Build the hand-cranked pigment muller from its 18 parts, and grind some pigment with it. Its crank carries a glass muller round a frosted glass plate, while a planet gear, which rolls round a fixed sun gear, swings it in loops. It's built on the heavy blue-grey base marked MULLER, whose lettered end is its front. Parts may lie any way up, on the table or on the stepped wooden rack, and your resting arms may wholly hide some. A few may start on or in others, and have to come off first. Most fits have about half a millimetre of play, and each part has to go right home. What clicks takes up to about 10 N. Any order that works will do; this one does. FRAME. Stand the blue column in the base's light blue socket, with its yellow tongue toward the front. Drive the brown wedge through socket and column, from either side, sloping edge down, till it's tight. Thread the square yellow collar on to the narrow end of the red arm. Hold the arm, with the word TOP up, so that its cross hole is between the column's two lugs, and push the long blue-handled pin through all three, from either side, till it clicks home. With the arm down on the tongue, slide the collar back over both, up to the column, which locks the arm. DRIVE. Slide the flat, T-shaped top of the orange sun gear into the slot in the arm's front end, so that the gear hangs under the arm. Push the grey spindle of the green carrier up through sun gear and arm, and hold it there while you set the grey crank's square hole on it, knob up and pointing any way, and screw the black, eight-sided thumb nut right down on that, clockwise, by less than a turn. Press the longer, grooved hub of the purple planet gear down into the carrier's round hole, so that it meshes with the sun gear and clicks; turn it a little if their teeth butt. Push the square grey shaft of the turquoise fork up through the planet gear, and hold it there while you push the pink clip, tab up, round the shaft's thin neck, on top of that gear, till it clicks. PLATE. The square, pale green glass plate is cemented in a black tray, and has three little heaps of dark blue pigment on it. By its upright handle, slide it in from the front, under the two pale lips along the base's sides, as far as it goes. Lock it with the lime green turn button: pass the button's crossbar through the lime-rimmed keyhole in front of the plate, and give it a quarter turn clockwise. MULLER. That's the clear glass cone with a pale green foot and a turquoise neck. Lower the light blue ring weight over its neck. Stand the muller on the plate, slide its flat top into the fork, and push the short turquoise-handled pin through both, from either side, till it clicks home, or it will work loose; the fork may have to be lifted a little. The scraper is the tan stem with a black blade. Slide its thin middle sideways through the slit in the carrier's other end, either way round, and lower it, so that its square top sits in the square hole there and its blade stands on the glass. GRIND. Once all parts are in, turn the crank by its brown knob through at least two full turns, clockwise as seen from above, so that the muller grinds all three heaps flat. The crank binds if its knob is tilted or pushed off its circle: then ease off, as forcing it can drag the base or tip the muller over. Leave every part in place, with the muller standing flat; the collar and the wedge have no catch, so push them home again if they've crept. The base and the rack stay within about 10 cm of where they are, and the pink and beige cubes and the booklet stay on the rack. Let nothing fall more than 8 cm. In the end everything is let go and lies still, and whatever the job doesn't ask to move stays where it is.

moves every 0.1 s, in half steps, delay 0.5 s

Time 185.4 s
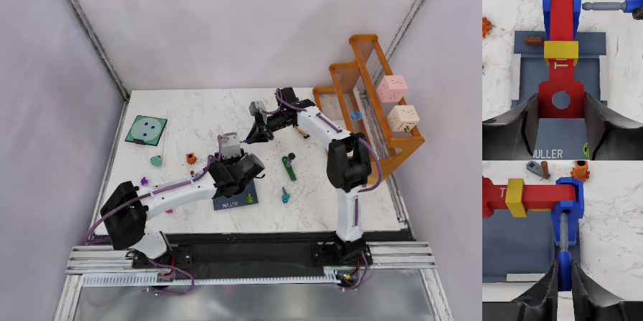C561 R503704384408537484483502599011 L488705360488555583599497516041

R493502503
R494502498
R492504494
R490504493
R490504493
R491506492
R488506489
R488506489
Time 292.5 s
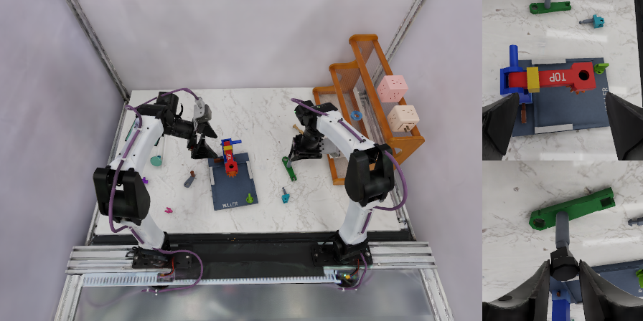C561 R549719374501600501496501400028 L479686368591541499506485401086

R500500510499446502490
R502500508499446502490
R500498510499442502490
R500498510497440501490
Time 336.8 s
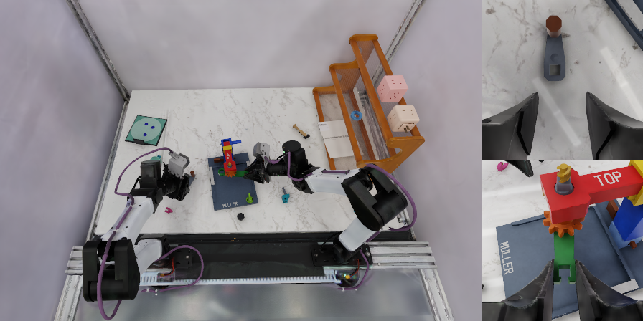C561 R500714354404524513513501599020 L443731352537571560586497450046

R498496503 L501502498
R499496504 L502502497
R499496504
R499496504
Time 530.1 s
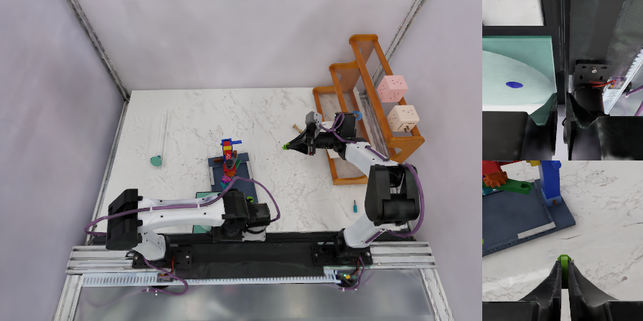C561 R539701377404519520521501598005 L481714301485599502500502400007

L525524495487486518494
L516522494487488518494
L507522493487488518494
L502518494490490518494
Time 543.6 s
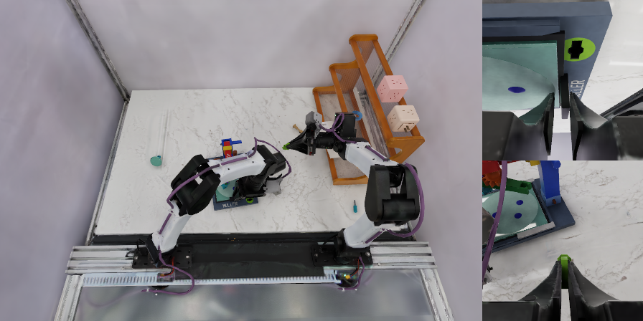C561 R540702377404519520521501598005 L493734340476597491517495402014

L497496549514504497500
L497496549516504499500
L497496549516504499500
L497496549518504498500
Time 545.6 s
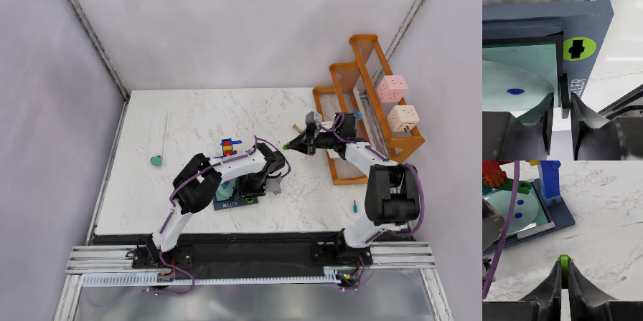C561 R540702377404519520521501598005 L493735340476596487518491402020

L501498496
L498498496
L498498496
L497498498
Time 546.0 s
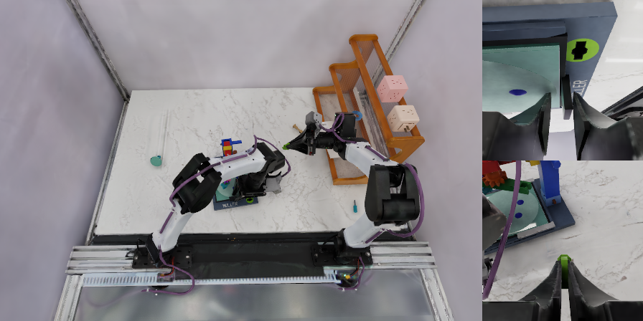C561 R540702377404519520521501598005 L493735341476596487518491402021

L498498496
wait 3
L500496500
L502496501
L502496501
L502496501
L502496501
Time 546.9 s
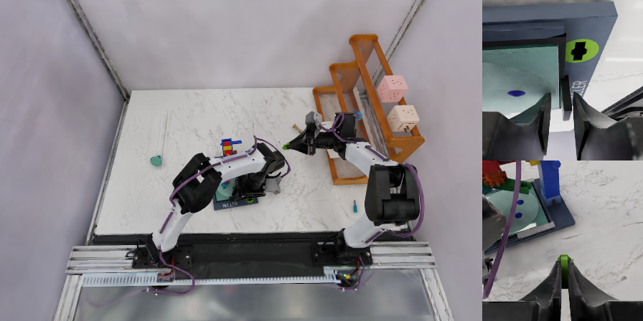C561 R540702377404519520521501598005 L493735340476596487518491402021

L502496501
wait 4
L504490501
L509480504
L515468503
L519458504
L516460487499498502540
L515466474498498503540
L511472449497496505539
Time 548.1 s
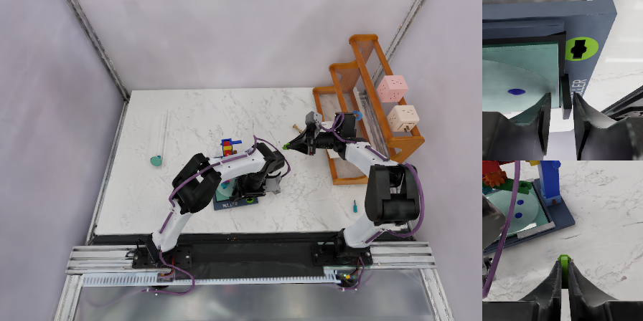C561 R540702377404519520521501598005 L493734340476596487518491402021

L508470432495496504513
L510466415494492501508
L507464402493490500500
L504470403490488500500
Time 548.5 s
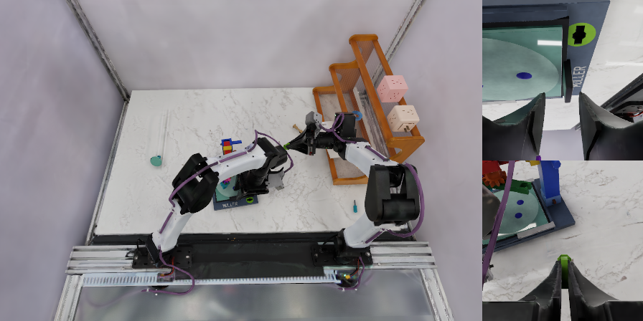C561 R540702377404519520521501598005 L496729341478597488518492402059

L505474399489486502500
L503476397488484504500
L504476393488484504500
L503482412488486504500
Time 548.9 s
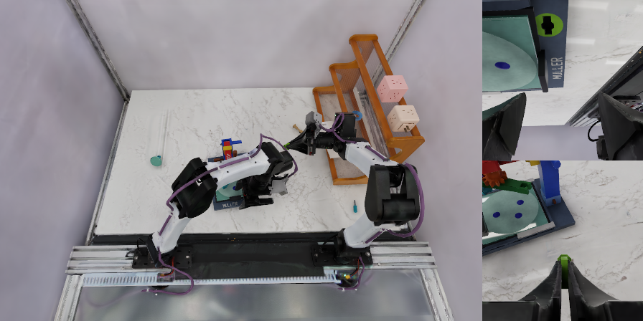C561 R540702377404519520521501598005 L498724332478597489518493402071

L501480411488486504500
L501480408488486504500
L501476396488484504500
L501480411488488504500
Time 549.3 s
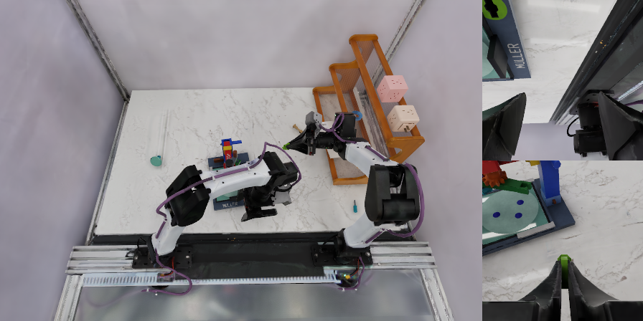C561 R540702377404519520521501598005 L499719320479597487522492403071

L501478411488486504500
L499478410488484506500
L500476398488484506500
L498478411489488505500
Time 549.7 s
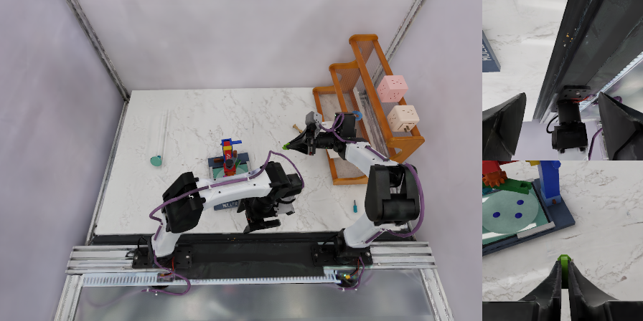C561 R540702377404519520521501598005 L500716308481597485525490404071

L476468430494480501500
L453458448499470497500
L452464460499472497500
R495502494499500497495 L454474492502472497500
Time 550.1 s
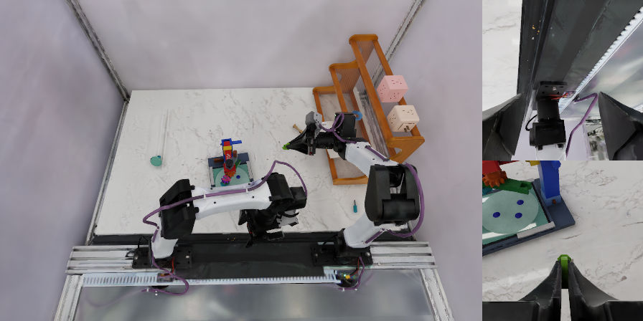C561 R540702377404519520521501598005 L502712297482597482529488405071

R487504486500498493495 L455492522504474501500
R482506480500496490495 L447506548507474505500
R484504481501496491495 L460508548508478503500
R474504470501492488495 L462504554510478500500
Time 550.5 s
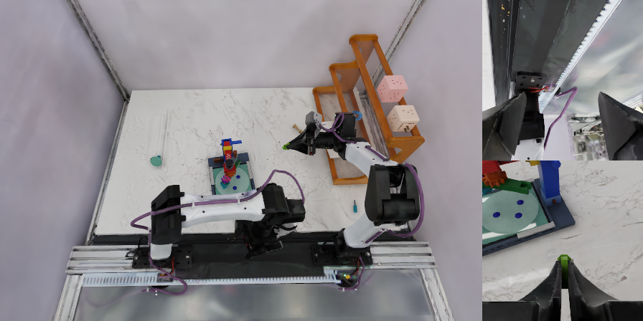C561 R540702377404519520521501598005 L496706289487597482537488408071

R470504462503490485495 L458504556513480499500
R461506454502488480495 L450506568513476502500
R469504461503490482495 L460506558510480502500
R466508454502490480495 L461506560512480504500
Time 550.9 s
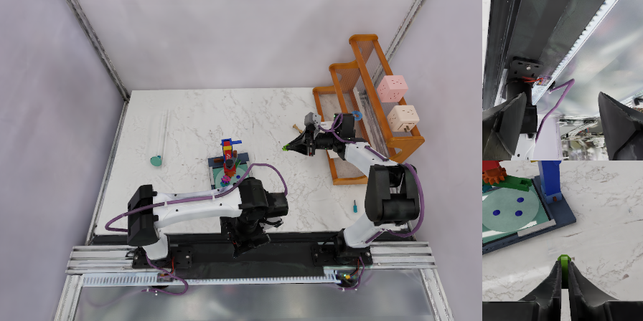C561 R539703376404522520520502598005 L488703293490598483547489413071

R460512448503490475495 L455506561512480504500
R451516437502486470495 L445506569514476505500
R463512448502488477495 L460506555511482505500
R466518447501490474495 L460504555511482505500
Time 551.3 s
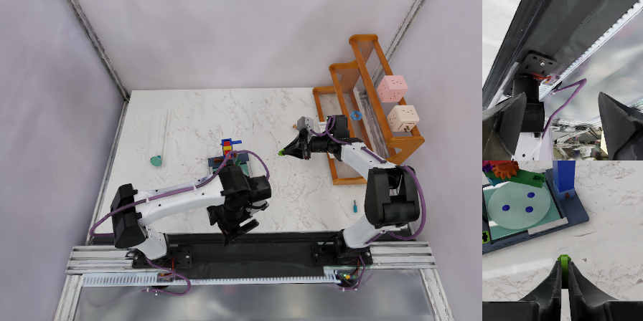C561 R533705370405528514515501599005 L481702302494599488559494419071

R466522444501490471495 L456506560510480507500
R457522436500486468495 L449508567510476510500
R448522425501482467495 L440504575512470511500
R453522428501486464495 L441504574512472511500
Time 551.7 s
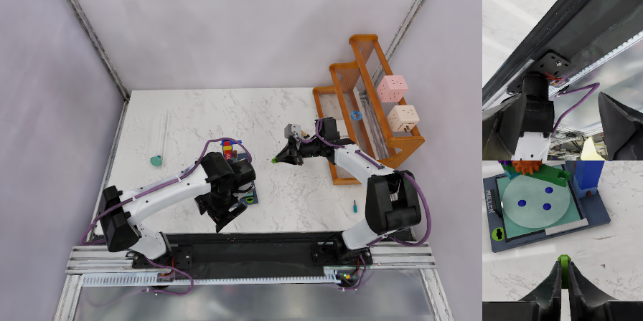C561 R526707362408538507507499600005 L473701311496600494570498429071

R456518438502488465495 L444504571512474511500
R457512443503490468495 L443502575512474511500
R460506453503492471495 L444500578514476512500
R456500458503492471495 L443496582514474512500
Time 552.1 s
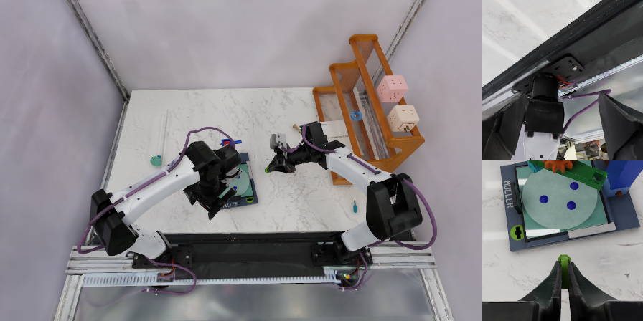C561 R519711353413549499499500600005 L466700320495600499579503439071

R468496476503496478495 L462496569512484508500
R476508486503500482495 L464498573510484510500
R483522493500502486495 L461502577509484511500
R480530491500500486495 L452502591510480514500
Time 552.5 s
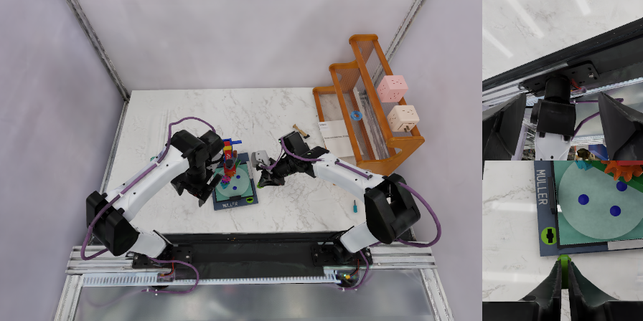C561 R512716342422562490489501599005 L456700329490599502588510454071

R477524491500500490495 L458502578509484511500
R480522501 L458504578509486511500
R482520512 L454504580509488511500
R483528515 L446504592508486513500
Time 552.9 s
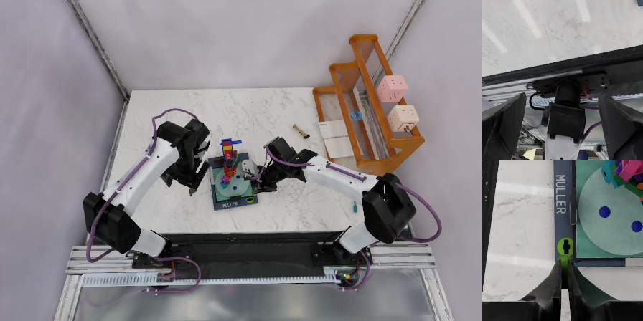C561 R508717337429569488485501599005 L449698336486599505593515465071

R486528510 L454508580506488512500
R487528508 L455520578504492508500
R485522507 L455528578504494505500
R484522509 L446534589503492502500
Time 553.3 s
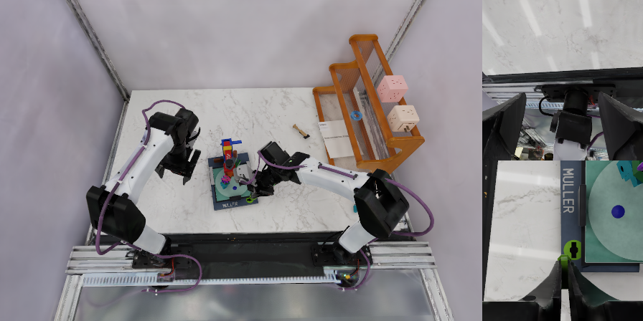C561 R506722336432572487484503599005 L441697345482598508595520476071

R487518505 L455532578503494502500
R489512502 L459544576499498497500
R492504502 L464554573498500492500
R493502500 L460564579497500486500
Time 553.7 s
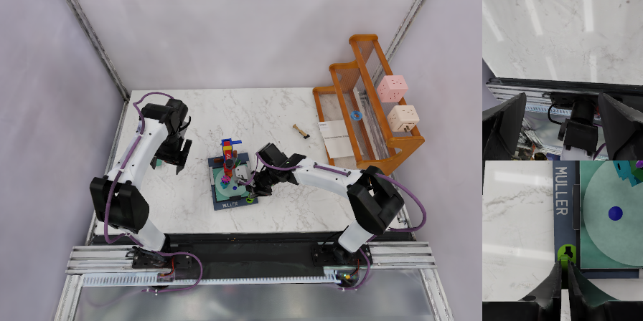C561 R504726337432572487484503599005 L434698354478597508596523483071

R494502498 L469558569497500486500
R495502497 L472562568497502483500
R495502497 L475564571498504479500
R497504498 L473572574497504476500
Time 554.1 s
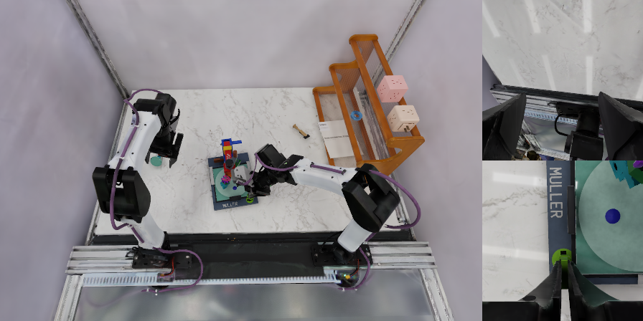C561 R504728338432572488485502599005 L426702362477597506596523488071

L476566563498504479500
L478560556498502482500
L487550550500504483500
L489546551500504483500
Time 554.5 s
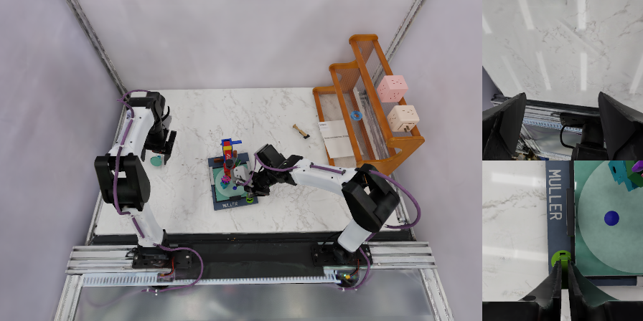C561 R503728338432572488485502599005 L420710369483598502598517490071

L491548545499504484500
L488546538497502486500
L494538530498502489500
L497532529500502490500
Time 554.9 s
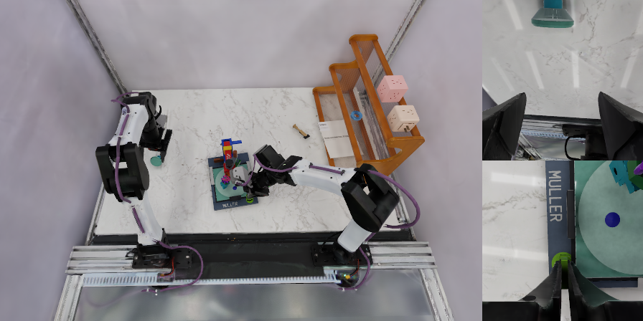C561 R503728338432572488485502599005 L415717375490599499599510491071

L498530528500502490500
L497532529500502490500
L493536527498502489500
L495538525497500491500
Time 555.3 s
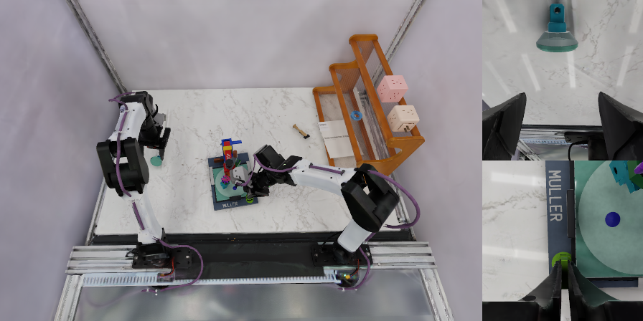C561 R503728338432572488485502599005 L412721378495600498599505490071

L498534520497500491500
L500528517498502492500
L503524514498502492500
L503522514499502494500
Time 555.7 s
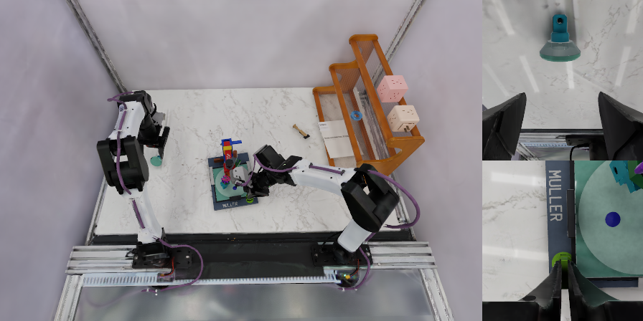C561 R503728338432572488485502599005 L412722380496600498599503490071

L503522514499502494500
L503522514499502494500
L504522512
L502516508
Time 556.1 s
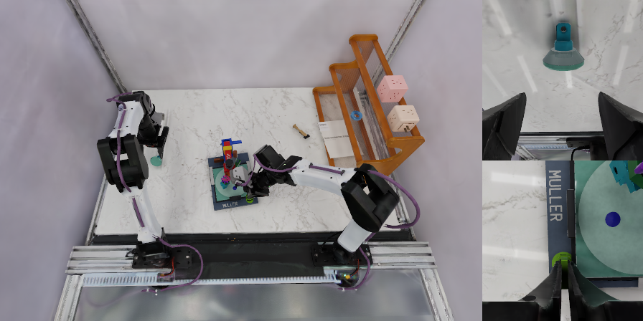C561 R503728338432572488485502599005 L411724381498600498599502490071

L501506506
L501500506
L499498504
hold
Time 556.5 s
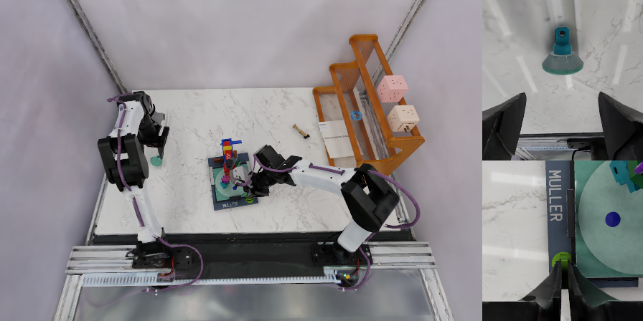C561 R503728338432572488485502599005 L411726382499600497599500489071

hold
hold
hold
hold
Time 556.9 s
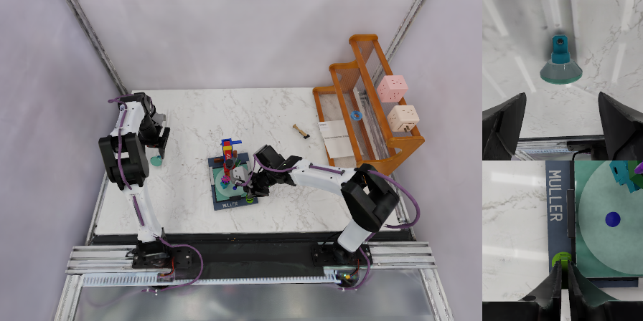C561 R503728338432572488485502599005 L411727383501600497599499489071

R501502498502498501495
hold
R501502498
hold
R499496502
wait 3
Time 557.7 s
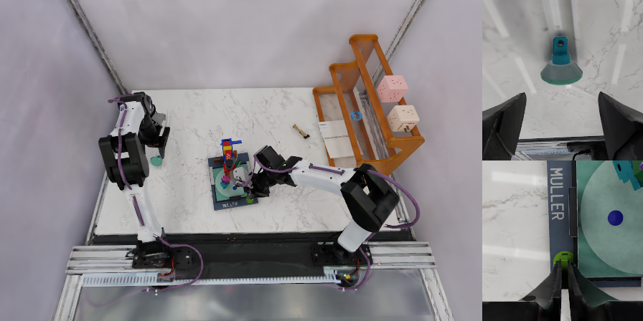C561 R503729337432573488485503599005 L411727383500600497599499489071

R499498502
R497500501501498503495
R497502501
R499504502
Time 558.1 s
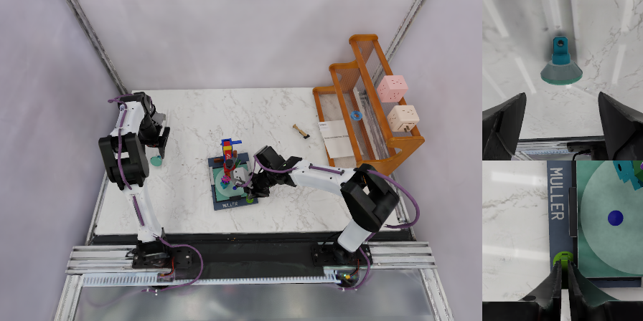C561 R503729337432572488485502599005 L411727383500600497599499489071

R500506500
R498508499
R498512499
R500512500
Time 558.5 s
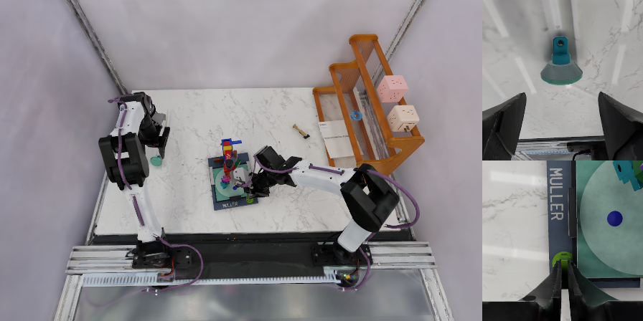C561 R503729337432572488484501599005 L411727383500600497599499489071

R500514500
R499516502
R499516502
R499512502
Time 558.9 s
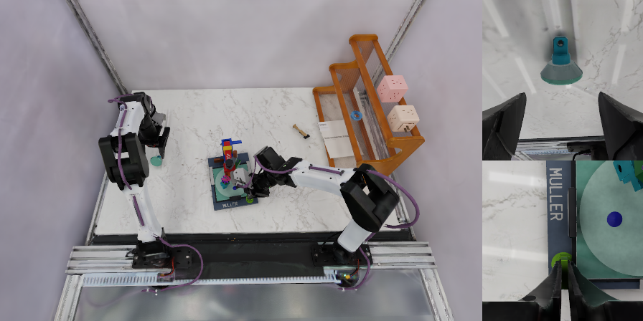C561 R503730337431572489484500599005 L411727383500600497599499489071

R499510502
R499508502
R499508502
R499508502
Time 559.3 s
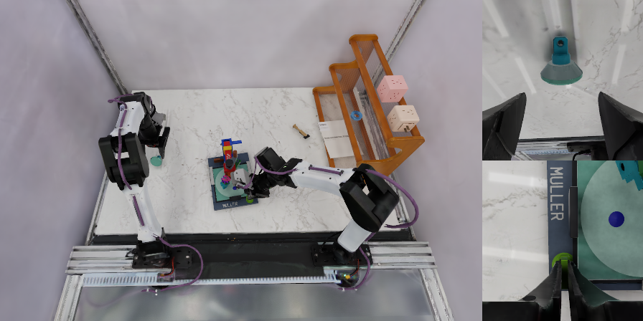C561 R503731337431572488484500599005 L411727383500600497599499489071

R499506502
hold
hold
R500500500
hold
